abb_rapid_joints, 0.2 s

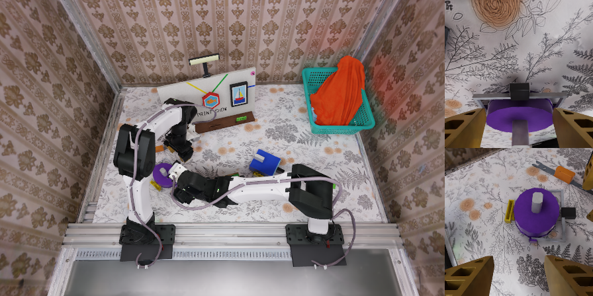R joints 75 107 70 -4 13 15, 150 182 124, 38 67 -64, 85 -53 -5, 43. L joints -23 116 89 -77 -5 20, 303 210 68, -21 17 -96, -65 -76 1, 57. Camera -165 4 949, 49 2 -87, 0 -100 -3
T_ROB_R: MoveAbsJ [75.5,106.8,69.9,-3.7,12.7,14.8], vmax, fine, tool0;
T_ROB_R: g_MoveTo 43.2;
T_ROB_L: MoveAbsJ [-22.7,116.1,88.6,-77.3,-5.2,20.4], vmax, fine, tool0;
T_ROB_L: g_MoveTo 56.5;

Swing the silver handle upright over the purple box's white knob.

T_ROB_R: MoveAbsJ [75.5,107.3,70.2,-4.2,12.9,15.1], vmax, fine, tool0;
T_ROB_R: g_MoveTo 44.3;
T_ROB_L: MoveAbsJ [-22.8,117.2,87.8,-77.2,-6.3,20.1], vmax, fine, tool0;
T_ROB_L: g_MoveTo 55.4;
